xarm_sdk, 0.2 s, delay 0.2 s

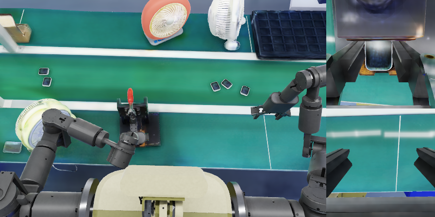R 401 -424 141, 2 -1 -100, -1 -100 1, 78. L 327 119 48, 31 3 -95, 8 -100 0, 36. Camera -31 9 1236, 39 0 -92, 2 -100 1
right.set_servo_cartesian([401.0, -423.6, 140.9, 179.7, -1.1, -0.3])
right.set_gripper_position(850)
left.set_servo_cartesian([327.3, 119.0, 48.1, -179.8, -17.9, 4.8])
left.set_gripper_position(393)

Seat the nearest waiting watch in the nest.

right.set_servo_cartesian([400.7, -423.4, 140.9, 179.7, -1.1, -0.3])
left.set_servo_cartesian([327.0, 117.5, 44.7, -180.1, -17.7, 4.6])
left.set_gripper_position(279)
